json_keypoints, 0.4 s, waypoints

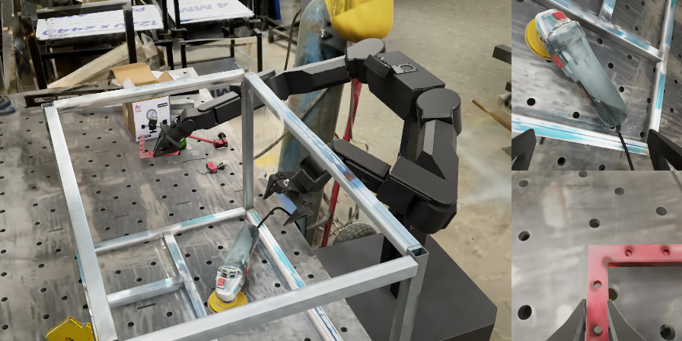R 731 -330 59, 70 -13 -70, -19 -98 -1, 16. L 529 293 217, 60 -15 -78, 28 -88 39, 89. Camera 996 1425 1175, -28 -78 -56, -94 34 0
{"right": {"points": [646.8, -314.5, 142.6, 734.6, -312.4, 58.9, 727.8, -347.5, 58.5]}, "left": {"points": [456.9, 311.2, 310.8, 544.6, 244.8, 238.2, 514.3, 340.5, 195.9]}}

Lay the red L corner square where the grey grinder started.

{"right": {"points": [647.8, -314.5, 148.1, 735.2, -321.1, 65.5, 731.5, -340.8, 65.6]}, "left": {"points": [456.9, 310.9, 311.0, 544.9, 244.4, 238.6, 514.1, 340.7, 195.9]}}
